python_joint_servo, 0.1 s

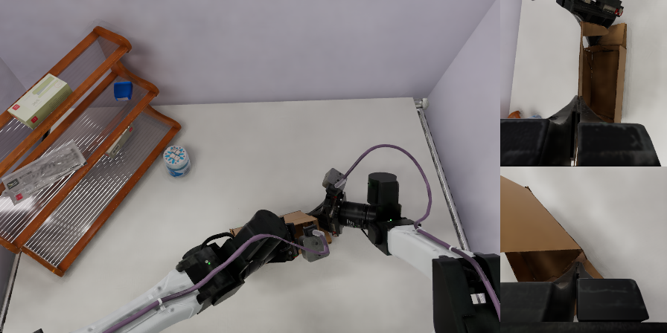R joints 3 104 47 11 -58 -28, 361 -153 57, 33 87 -37, 88 -43 -21, 0. L joints -55 95 74 -17 -5 34, 294 -56 176, 51 -60 -62, -85 -23 -48, 2. Camera 58 13 918, 46 -3 -89, -4 -100 1
right.servo_j([0.047, 1.811, 0.812, 0.196, -1.009, -0.490])
right.gripper.move(0.000)
left.servo_j([-0.953, 1.665, 1.286, -0.298, -0.080, 0.601])
left.gripper.move(0.002)

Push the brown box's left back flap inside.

right.servo_j([0.049, 1.806, 0.811, 0.202, -1.013, -0.487])
left.servo_j([-0.869, 1.739, 1.409, -0.439, 0.108, 0.553])
left.gripper.move(0.000)
